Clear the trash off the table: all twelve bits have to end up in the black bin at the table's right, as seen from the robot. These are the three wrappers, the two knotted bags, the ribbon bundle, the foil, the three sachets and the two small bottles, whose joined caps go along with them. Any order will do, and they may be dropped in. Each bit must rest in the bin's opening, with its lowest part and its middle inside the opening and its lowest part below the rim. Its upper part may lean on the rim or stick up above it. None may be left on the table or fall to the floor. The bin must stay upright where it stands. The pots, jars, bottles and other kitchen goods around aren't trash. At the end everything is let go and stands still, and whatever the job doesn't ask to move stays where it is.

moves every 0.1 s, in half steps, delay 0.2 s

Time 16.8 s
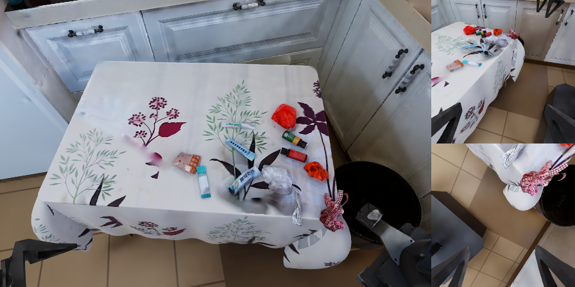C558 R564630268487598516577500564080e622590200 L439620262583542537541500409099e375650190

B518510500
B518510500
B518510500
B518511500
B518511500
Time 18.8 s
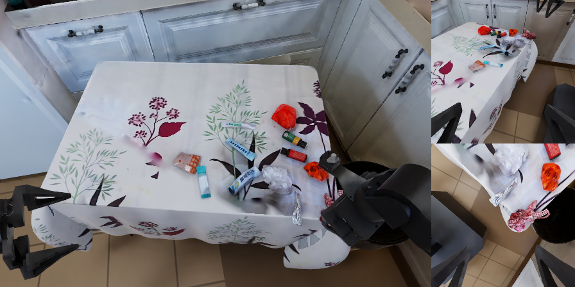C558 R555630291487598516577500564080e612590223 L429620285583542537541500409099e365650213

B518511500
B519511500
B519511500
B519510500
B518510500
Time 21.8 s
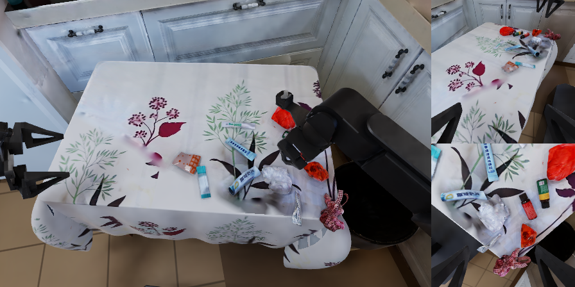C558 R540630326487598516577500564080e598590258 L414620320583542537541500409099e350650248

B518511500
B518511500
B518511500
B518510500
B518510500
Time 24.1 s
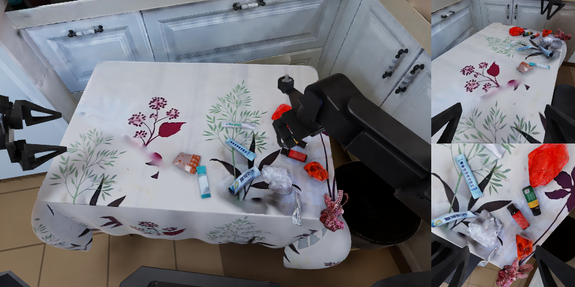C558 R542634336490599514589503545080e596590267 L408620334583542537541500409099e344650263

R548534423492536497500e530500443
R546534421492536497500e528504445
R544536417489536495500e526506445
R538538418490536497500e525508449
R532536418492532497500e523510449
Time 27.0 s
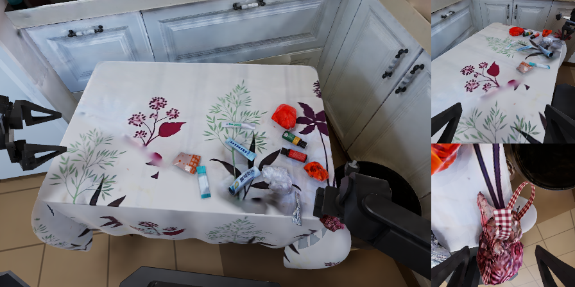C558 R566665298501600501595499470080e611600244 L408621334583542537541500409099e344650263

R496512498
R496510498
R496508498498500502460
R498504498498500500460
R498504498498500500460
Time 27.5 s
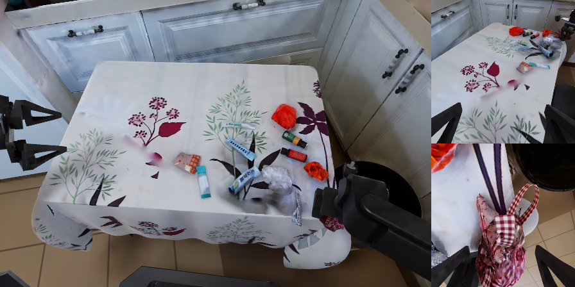C558 R565667298501600501596499470073e611601245 L408621334583542537541500409099e344650263

R498502500498500500460
R498502500498500500460
R498502500500500500460
R498462500
R498420500
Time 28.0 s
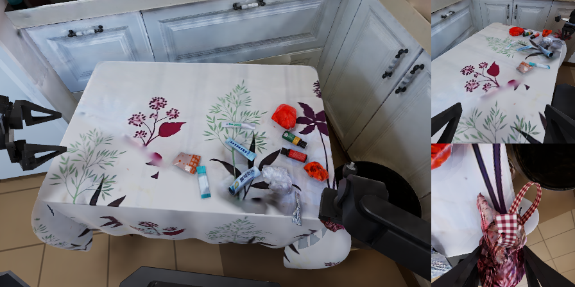C558 R565667297501600500595499470049e611601244 L408621334583542537541500409099e344650263

R503396514508500497490
R504402516506500497490
R507444513
R507476513506504499490
R507496505
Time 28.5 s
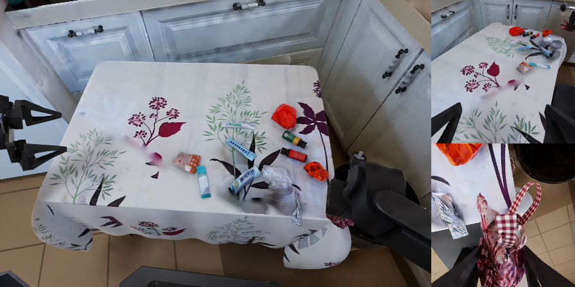C558 R564651296500600498596500472049e609594240 L408621334583542537541500409099e344650263

R505498506
R505496506e494488499
R505496506e494488499
R504492504
R500494504
R500496502
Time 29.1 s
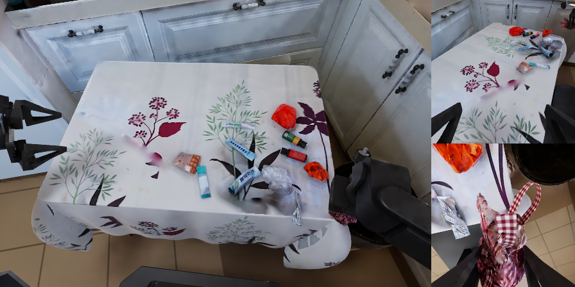C558 R565650297500600499596500471049e608592239 L408621334583542537541500409099e344650263

R500496502
hold
hold
hold
hold
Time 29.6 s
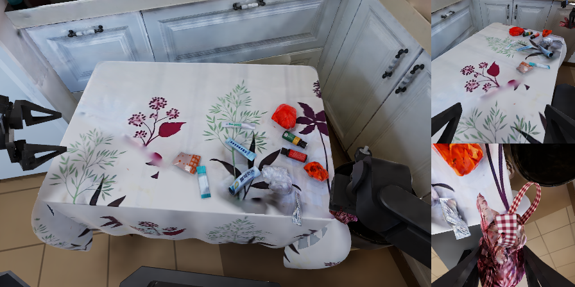C558 R565649297500600500596500470049e608592239 L408621334583542537541500409099e344650263

R503500506e500500502
R514502521502500502490e502506502
R532504541505500506490e508514499
R554508555507502507490e514524495
R579518562509506507490e517534492
R599526560507506507490e519538488
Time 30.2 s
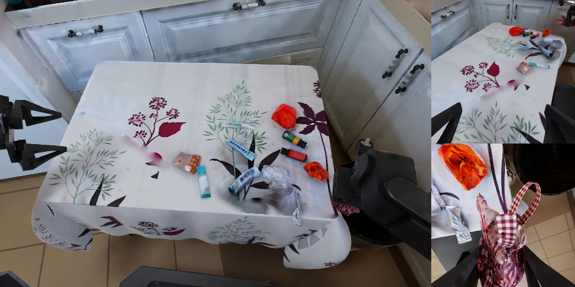C558 R568648303499600504597502475049e608592239 L408621334583542537541500409099e344650263

R614532554507508505490e519538488
R628538547506510503490e519538486
R630544531504508502490e517538486
R626546515502510500490e515534486
R611544502500510500490e513530487
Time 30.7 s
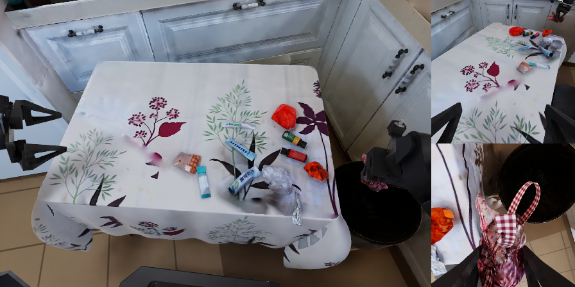C558 R592652318496599513597507478049e612599237 L408621334583542537541500409099e344650263

R590538495498508498490e509524489
R559530492496506498490e507516493
R527520491496506500490e504510496
R509514493
R505512493
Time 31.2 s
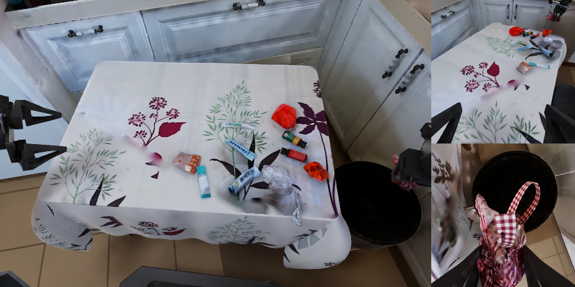C558 R611658320498599515597505475049e614604235 L408621334583542537541500409099e344650263

R505512493
R505512493
R504508496
R502504498
hold
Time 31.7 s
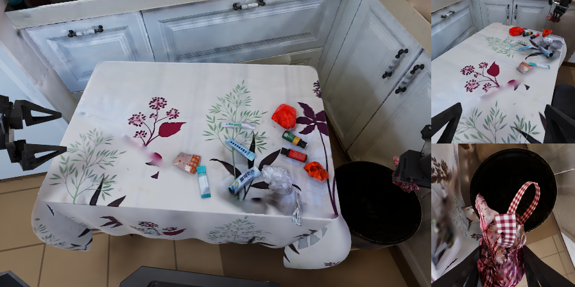C558 R612659320498599514596505474049e614605235 L408621334583542537541500409099e344650263

hold
hold
R500498498500500500527
R500494500502500500527
R500496500502500500523
R498494500502498500505e504510498
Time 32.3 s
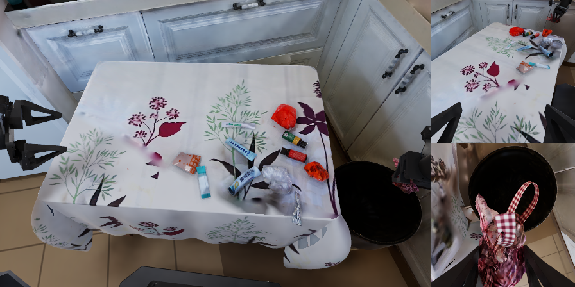C558 R613660319498599513596505473060e614605235 L408621334583542537541500409099e344650263

R496494502e504510498
R494498503
R496498500
R496496500
R496498500
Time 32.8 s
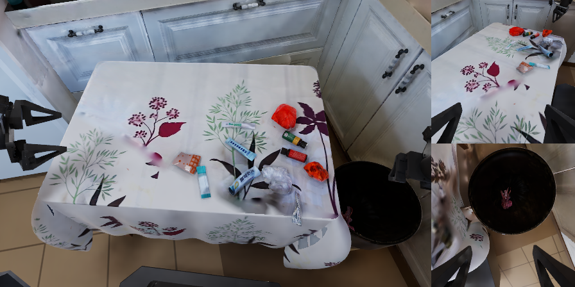C558 R613660319499599514596505473074e615607234 L408621334583542537541500409099e344650263

hold
hold
R498496502
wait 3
R494498503498496500500e498498504
R479494510498486498500e495492513
R460492522500472496500e492484523
R437486531497458494500e486476538
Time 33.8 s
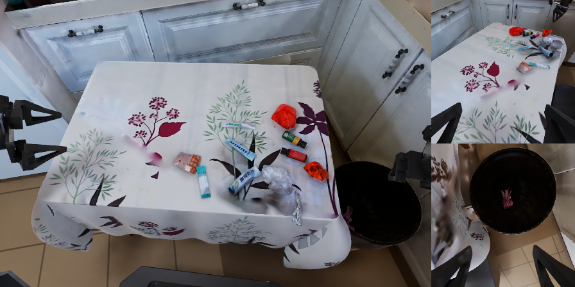C558 R612659319498599514597505476074e615606235 L408621334583542537541500409099e344650263

R417484533495446494500e481470546
R405484532495438492500e477468553
R396486527495434492500e474468555
R389488520493432493500e472468557
R391492513491430493500e468468558
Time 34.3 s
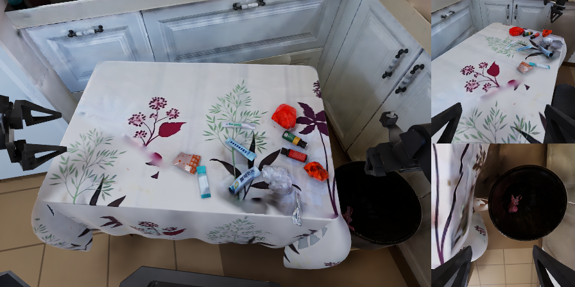C558 R595655326497599511598501520074e611601243 L408621335583542537541500409099e344650263

R396494507491432493500e466470556
R407496500493438493500e467474552
R417498493493444495500e470478543
R431500491492454497500e474482537
R447502492494464497500e477486531
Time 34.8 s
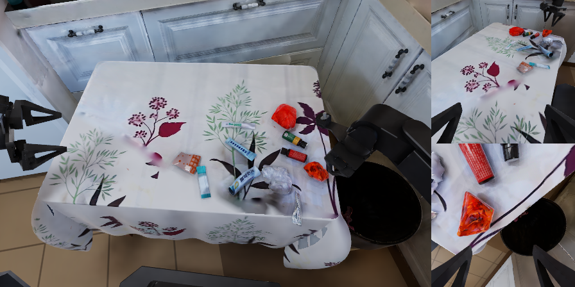C558 R570652328499600504569498572074e604594256 L408621335583542537541500409099e344650263

R467504495496478496500e486492520
R485504495498492498500e495498509
R494504499
R494504499
R496502498
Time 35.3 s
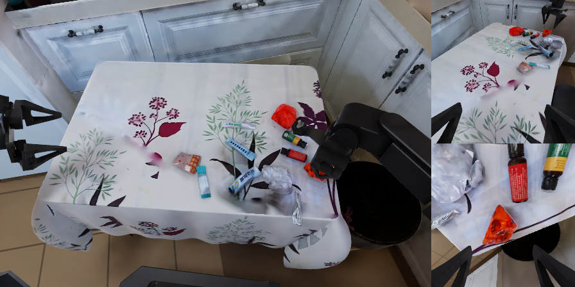C558 R562652327500600501553499585074e600591261 L408621335583542537541500409099e344650263

R496502498
R496502498
R496502498
R496502498
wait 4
R496522504
R495544507
R498560500
R502560498
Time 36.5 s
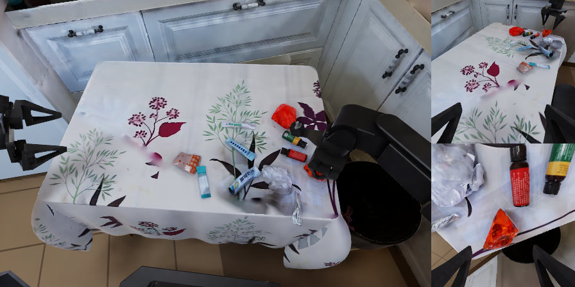C558 R561655328500600501552499585074e600592262 L408621335583542537541500409099e344650263

R504544496
R507532493
R508520495
R508516497e508518501
R508512497498502498460e508516499
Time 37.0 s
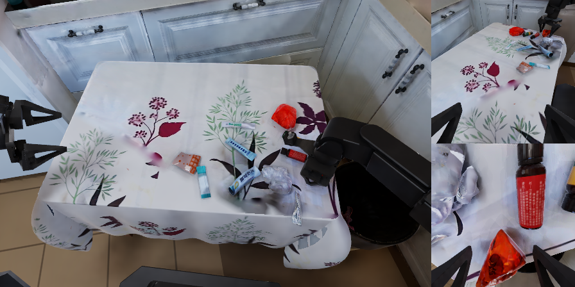C558 R559664328499600501551500586074e600596265 L408621335583542537541500409099e344650263

R506506497500502502460
R508496499502502502460
R510496499500502500460
R508498499500502500463
R508498501502502500463
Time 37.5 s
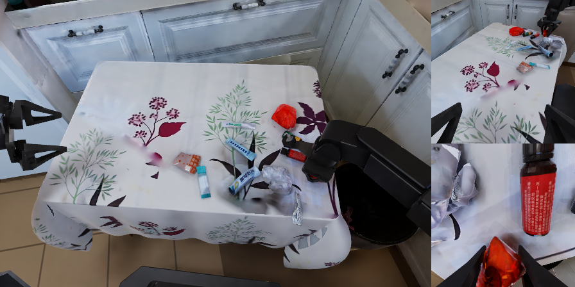C558 R559667328500600499551500586038e601598266 L408621335583542537541500409099e344650263

R508498501500502500463
R506470501
R502444502
R501432508
R501436512506502501490
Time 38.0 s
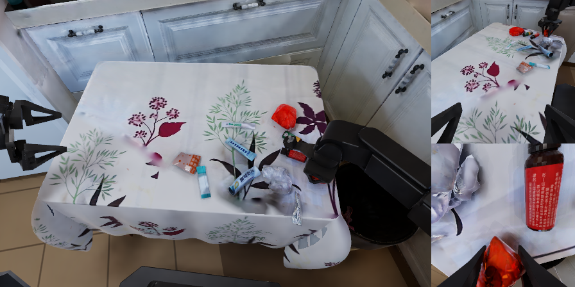C558 R560665326501600497551502586038e601598265 L408621335583542537541500409099e344650263

R501464510
R501482508
R501490506
R499490506
R499490506
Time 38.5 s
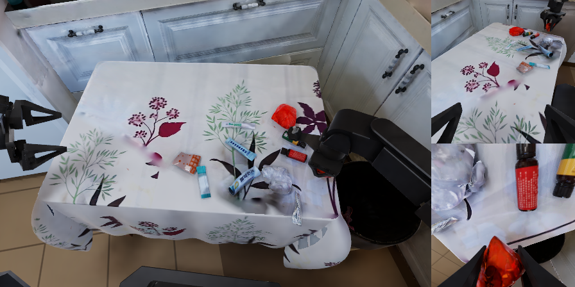C558 R560657327500600499551501586037e601594263 L408621335583542537541500409099e344650263

R499490506
R499492506
R498494504
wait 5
R562500512506528503490e519508472
R703506519517590508490e553530414
R839526491522640514490e580558361
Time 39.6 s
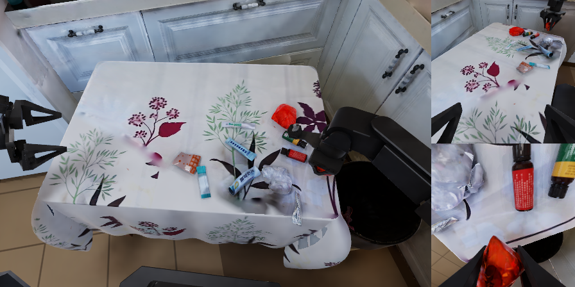C558 R561656328499600500553500585036e602595261 L408621334583542537541500409099e344650263

R752532471509596513490e558550398
R665536458503560506490e532536439
R553516488500522498490e507508487
R527508489500510500490
R511512491
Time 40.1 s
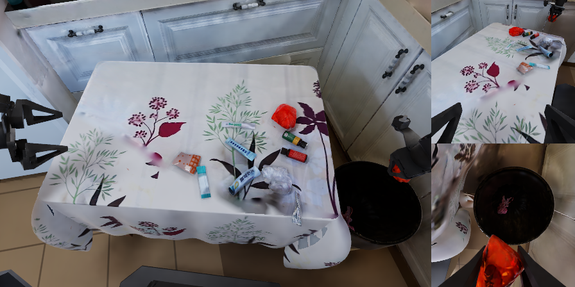C558 R610659327497599514596499527036e612602242 L409621335583542537540500409099e344650264

R509510491
R507510491
R507510491
R505510493
R504506496
hold
